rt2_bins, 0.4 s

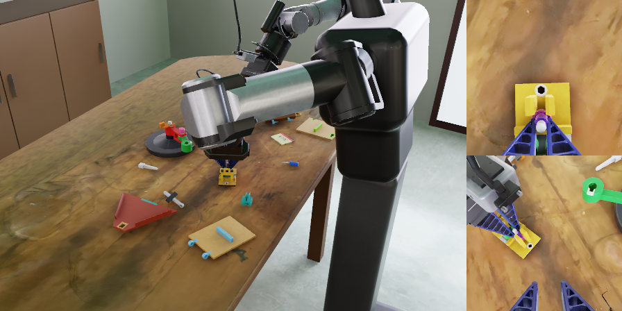R 359 -45 172, 20 71 -68, 92 -37 -11, 20. L 336 86 34, 22 -43 -87, -90 -44 -1, 10. Camera -241 1130 788, 40 -76 -51, -88 -47 0

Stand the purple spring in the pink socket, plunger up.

0 128 128 128 128 128 128 205 128 128 128 128 128 128 201
